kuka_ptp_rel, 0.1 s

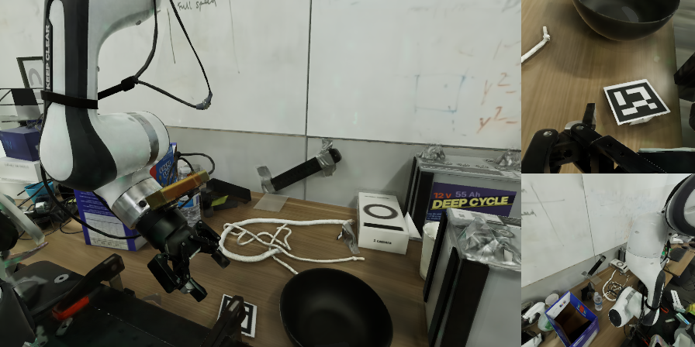R joints 10 30 13 -149 -74 125 -4, 294 -6 78, 5 -74 -67, -99 -15 8, 84. Camera 1 -245 416, 84 42 -34, 44 -90 -3

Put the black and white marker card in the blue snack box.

PTP_REL {A1 0.07, A2 -0.15, A3 -0.12, A4 -0.11, A5 -0.10, A6 0.20, A7 -0.07}
GRIP(84.4)
